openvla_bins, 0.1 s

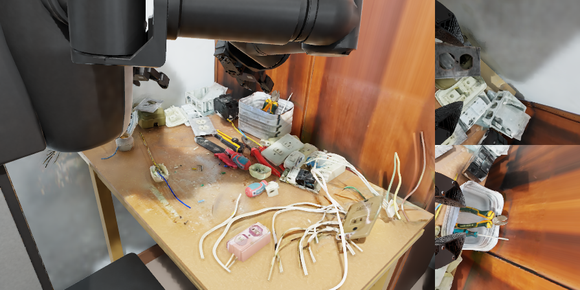R 123 -162 1040, 37 28 89, 85 27 -44, 39. L -211 -189 1154, 17 22 96, 97 12 -20, 82. Camera 595, 0 -85 -53

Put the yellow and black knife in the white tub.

123 132 129 124 116 120 111 128 128 128 128 128 128 226
